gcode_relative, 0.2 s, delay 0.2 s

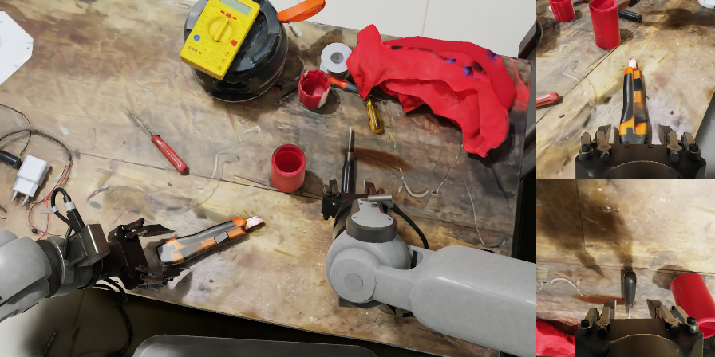R 438 -131 54, 58 -1 -81, 1 100 0, 44. L 325 132 18, 28 -58 -76, -90 -43 0, 61. Camera 119 -22 1116, 29 2 -96, 5 -100 0

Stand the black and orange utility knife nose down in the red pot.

T1 G91 G1 X0.5 Y0.3 Z0.0 A0.0 B0.0 C0.0 S43.7
T2 G91 G1 X0.4 Y0.3 Z0.2 A0.0 B0.0 C0.0 S61.9
